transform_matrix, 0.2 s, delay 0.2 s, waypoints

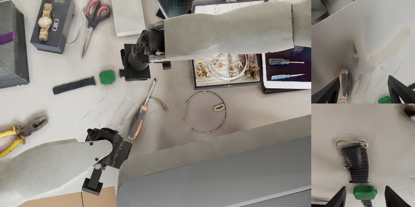R 464 75 33, 1 39 -92, -100 9 2, 48. L 237 172 128, 5 10 -99, 52 85 11, 63. Camera 161 60 992, 19 -5 -98, -23 -97 0
right matrix: -0.096 -0.995 0.015 0.464 -0.915 0.094 0.391 0.075 -0.391 0.024 -0.920 0.033; gripper: 0.048
left matrix: -0.853 0.520 0.047 0.237 0.522 0.846 0.105 0.172 0.015 0.114 -0.993 0.128; gripper: 0.063

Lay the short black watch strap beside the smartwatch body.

right matrix: -0.099 -0.995 0.019 0.471 -0.918 0.099 0.385 0.063 -0.385 0.020 -0.923 0.069; gripper: 0.049
left matrix: -0.853 0.521 0.044 0.237 0.522 0.847 0.103 0.172 0.016 0.111 -0.994 0.128; gripper: 0.064
